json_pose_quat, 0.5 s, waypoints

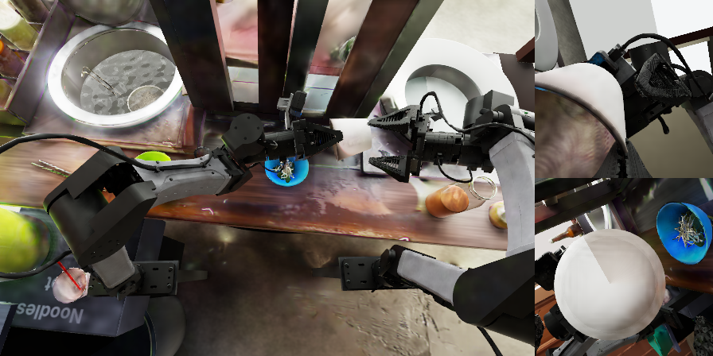R 253 -240 235, 32 84 -44, -50 -25 -83, 94. L 262 -159 246, 10 -99 11, -27 8 96, 3. Camera 7 -2 730, 33 -3 -94, -2 -100 2
{"right": {"position": [0.253, -0.240, 0.235], "rotation": [0.528, -0.790, 0.311, 0.003], "gripper": 0.094}, "left": {"position": [0.262, -0.159, 0.246], "rotation": [0.731, 0.666, -0.054, 0.137], "gripper": 0.003}}

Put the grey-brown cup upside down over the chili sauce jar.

{"right": {"position": [0.273, -0.219, 0.223], "rotation": [0.529, -0.790, 0.310, -0.006]}, "left": {"position": [0.263, -0.158, 0.247], "rotation": [0.730, 0.667, -0.053, 0.141], "gripper": 0.000}}
